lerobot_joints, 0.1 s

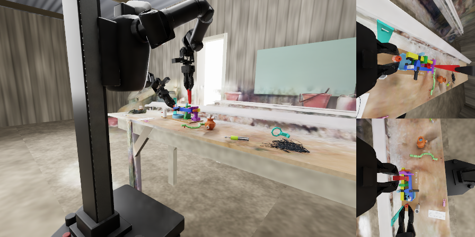R joints 55 -157 -48 -92 -12 -23 59, 471 -84 233, 8 -1 -100, 16 99 0, 18. L joints 139 139 134 -88 9 23 -61, 516 100 92, 12 -68 -72, -99 -6 -11, 25. Camera -577 -840 258, 76 62 -18, 63 -77 0
{"right_j1.pos": 54.6, "right_j2.pos": -157.2, "right_j3.pos": -48.2, "right_j4.pos": -92.4, "right_j5.pos": -12.1, "right_j6.pos": -23.3, "right_j7.pos": 58.9, "right_grip.pos": 19, "left_j1.pos": 139.0, "left_j2.pos": 139.0, "left_j3.pos": 134.3, "left_j4.pos": -88.0, "left_j5.pos": 8.7, "left_j6.pos": 23.0, "left_j7.pos": -61.1, "left_grip.pos": 27}

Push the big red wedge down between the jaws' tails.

{"right_j1.pos": 54.6, "right_j2.pos": -157.2, "right_j3.pos": -48.2, "right_j4.pos": -92.4, "right_j5.pos": -12.1, "right_j6.pos": -23.3, "right_j7.pos": 58.9, "right_grip.pos": 3, "left_j1.pos": 139.3, "left_j2.pos": 138.7, "left_j3.pos": 134.5, "left_j4.pos": -88.7, "left_j5.pos": 8.9, "left_j6.pos": 23.4, "left_j7.pos": -60.8, "left_grip.pos": 11}
